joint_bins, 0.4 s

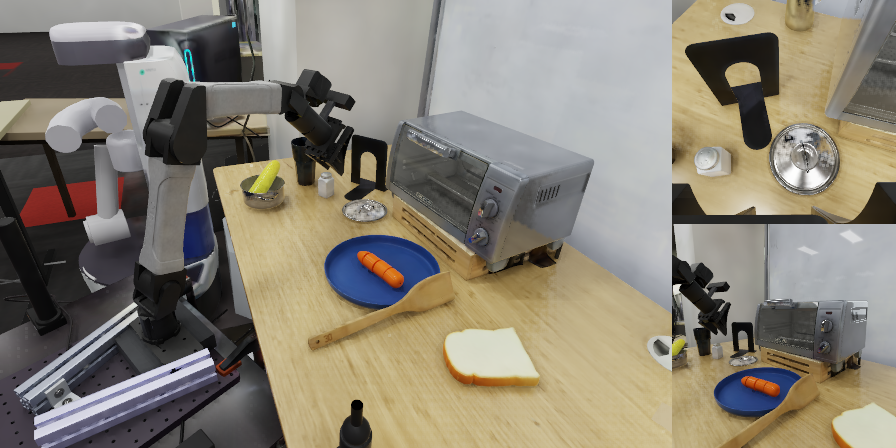R joints 5 109 100 -36 7 6, 500 32 137, 71 -5 -70, -7 -100 1, 48. Camera -186 -650 562, 61 60 -52, 70 -71 0

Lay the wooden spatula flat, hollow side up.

80 116 120 94 124 100 146
